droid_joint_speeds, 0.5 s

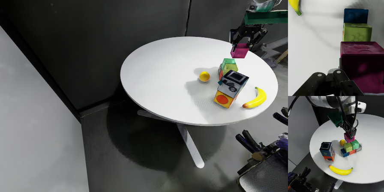R joints -2 25 -11 -119 5 144 24, 574 -139 197, 0 -3 -100, 64 77 -2, 48. Camera 217 516 524, 66 -24 -71, -42 -90 -8

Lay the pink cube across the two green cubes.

[-0.02, 0.08, 0.00, 0.02, 0.04, 0.06, 0.00, 0.91]
